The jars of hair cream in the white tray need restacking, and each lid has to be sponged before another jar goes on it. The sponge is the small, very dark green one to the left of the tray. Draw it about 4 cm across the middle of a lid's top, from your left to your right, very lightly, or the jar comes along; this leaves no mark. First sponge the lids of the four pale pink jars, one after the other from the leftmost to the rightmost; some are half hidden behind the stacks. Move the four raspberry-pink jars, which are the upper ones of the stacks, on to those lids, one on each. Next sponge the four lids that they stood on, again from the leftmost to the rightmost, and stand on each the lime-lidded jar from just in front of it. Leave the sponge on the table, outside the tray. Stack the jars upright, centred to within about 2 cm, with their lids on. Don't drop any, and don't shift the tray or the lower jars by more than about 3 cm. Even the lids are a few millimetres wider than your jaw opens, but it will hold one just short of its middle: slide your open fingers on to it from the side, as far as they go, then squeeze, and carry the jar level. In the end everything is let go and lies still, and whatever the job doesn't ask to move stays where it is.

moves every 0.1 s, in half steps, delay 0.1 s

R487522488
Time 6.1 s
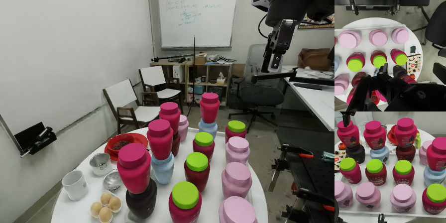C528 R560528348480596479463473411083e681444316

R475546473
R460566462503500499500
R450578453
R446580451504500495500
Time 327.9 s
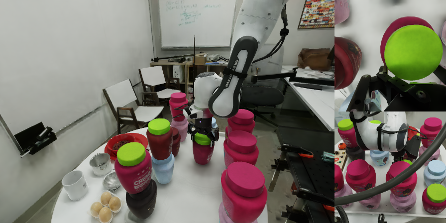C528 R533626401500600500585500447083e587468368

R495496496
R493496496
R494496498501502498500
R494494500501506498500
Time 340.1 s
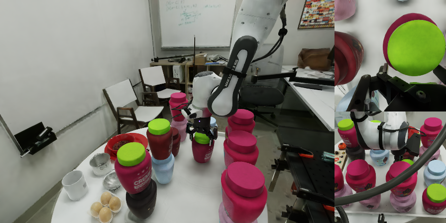C528 R532625402500600501589500454083e587468369

R505498504
R506498502
R506498502
R504498499
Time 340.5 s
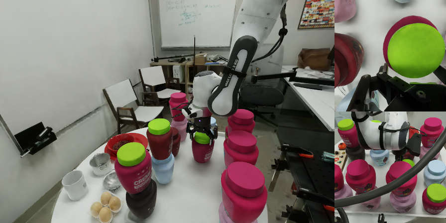C528 R532625403500600501589500454083e588468369

R504498499
R504498499
R504498501
hold
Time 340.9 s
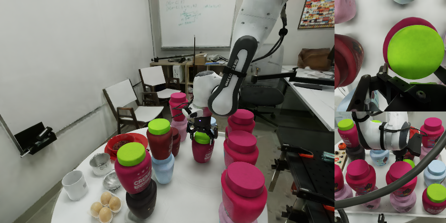C528 R533625404500600501589500454083e588468369

R504498501
hold
R504500501
hold
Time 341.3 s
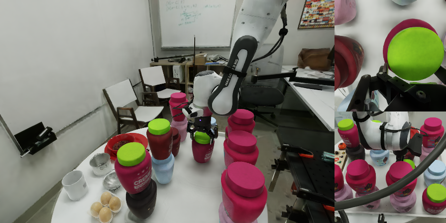C528 R533625404500600501589501454083e588468369

R504500501
hold
R504498501
hold
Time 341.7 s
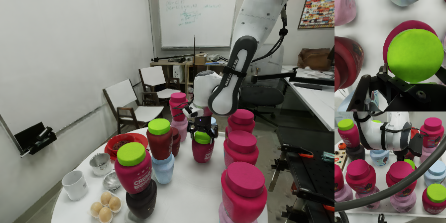C528 R533625405500600501589500454083e588468370

R502498501
R502498501
R504498501
R504498501
R503498503
R503496503
R501496503
R501496503
R501496503
R501496503
R501496503
hold
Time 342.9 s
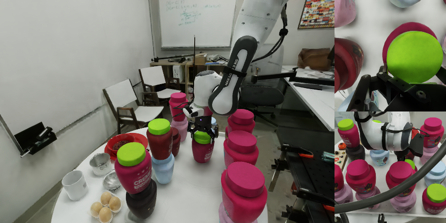C528 R534625405500600500589500454083e589468370

hold
hold
hold
hold
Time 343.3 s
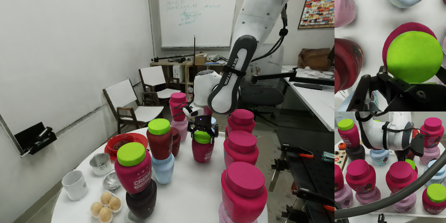C528 R534625406500600500589500454083e589468371

hold
hold
R501498498500500500460
R501498498500500500460
R502498501500500500460
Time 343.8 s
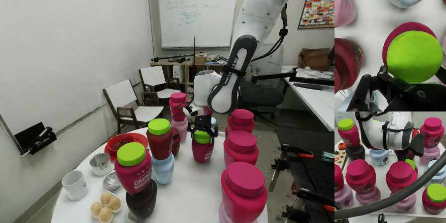C528 R534625405500600500589500454082e589468371

R502498501500500500460
R502498501500500500460
hold
R502482501
R502468501
R502440501
R501412498
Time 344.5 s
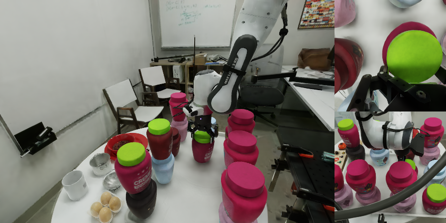C528 R534624406501600499589499454080e591466370

R499388496
R496368492
R497358489
R500356485
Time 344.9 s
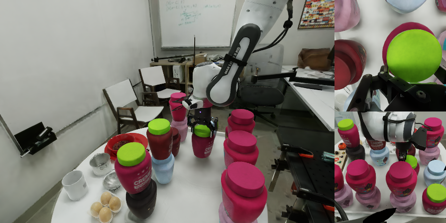C528 R534614408501600499589498455080e595461368

R502360482
R502364480
R503366478
R503368478
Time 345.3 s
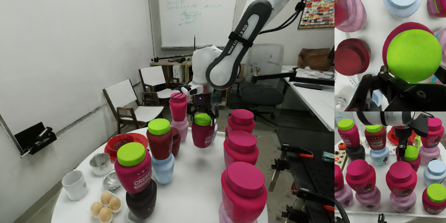C528 R534597408502600500589498455080e602451362

R500376479
R500386481
R500414481
R498440480
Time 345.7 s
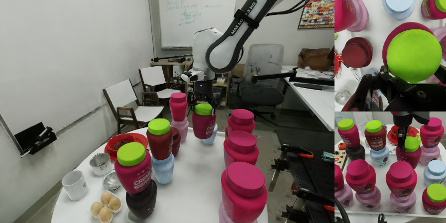C528 R534585408502600500589498455080e607446357

R498460480
R495470482
R493472483
R490468486500502506490
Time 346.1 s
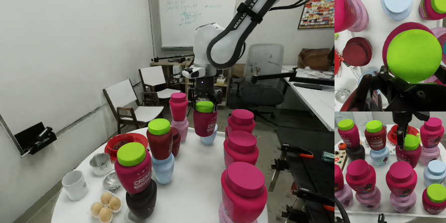C528 R535584407502600499589498455080e608444355

R491468489
R494474492
R499484496
R501494498
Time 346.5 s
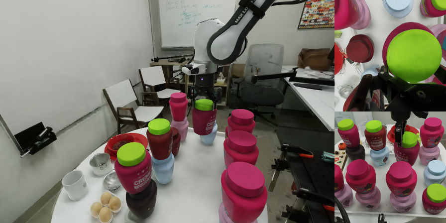C528 R534580406500600500589500454080e610443353

R503504499
R500508500
R497508501
R494506505
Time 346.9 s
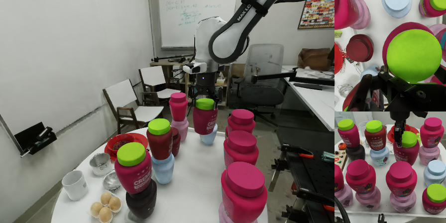C528 R535580405500600500589500454080e610442353

R494504505
R494504505
R494504505
R494504505
R494504505
R473504512
R454504519
R431502526
R415504530
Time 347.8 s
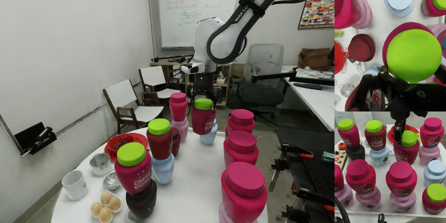C528 R529580407499600500589501455080e607445355

R408504532
R406506533
R407508535499504496490
R408508538500504494490
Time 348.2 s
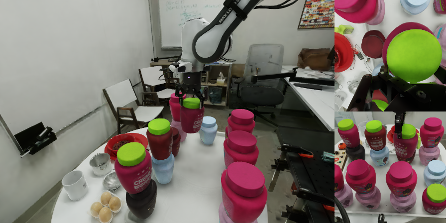C528 R517580410498600499590502456080e602449358

R408508540502506494490
R409508540502506494490
R433508533504504495490
R442512532504504493490
